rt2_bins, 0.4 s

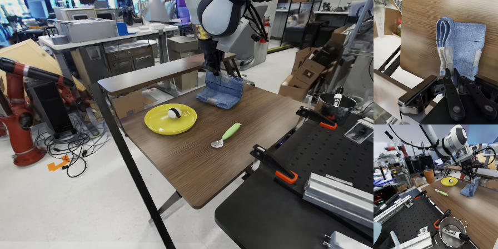R 667 -60 124, 9 -42 -90, -22 88 -43, 9. Camera 200 465 373, 64 -50 -58, -63 -77 -3

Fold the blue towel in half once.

0 119 163 106 96 120 129 255
